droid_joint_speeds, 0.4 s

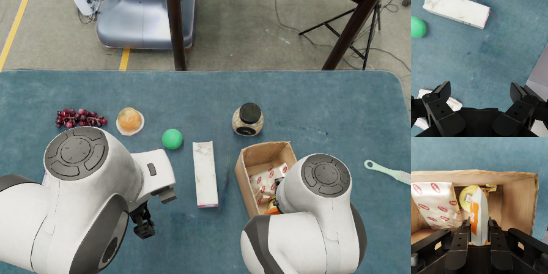R joints -6 -14 13 -160 -1 147 35, 376 -219 141, 2 -6 -100, -96 -29 0, 20. L joints -10 -26 -11 -153 -9 128 7, 359 105 247, 2 -4 -100, -92 -39 0, 85. Camera 240 -28 888, 40 1 -92, 3 -100 0

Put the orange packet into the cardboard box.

[0.01, -0.06, -0.01, -0.01, 0.02, -0.05, -0.02, 0.64, 0.00, 0.00, 0.00, 0.00, 0.00, 0.00, 0.00, 0.00]
